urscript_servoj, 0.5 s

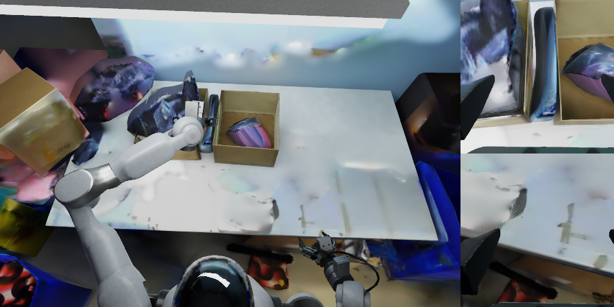R joints -120 71 71 135 24 -29 -34, 293 -334 179, 77 22 -60, 27 -96 -1, 98. L joints -38 -55 64 -88 -131 29 -59, 706 128 376, 72 -4 -69, -5 -100 0, 98. Camera 27 -26 1308, 48 3 -88, 6 -100 0
servoj([-2.0912, 1.2430, 1.2440, 2.3579, 0.4226, -0.5140, -0.5940]) # right
rq_move(0) # right
servoj([-0.6576, -0.9608, 1.1156, -1.5427, -2.2813, 0.5011, -1.0294]) # left
rq_move(1) # left

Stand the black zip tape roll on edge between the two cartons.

halt
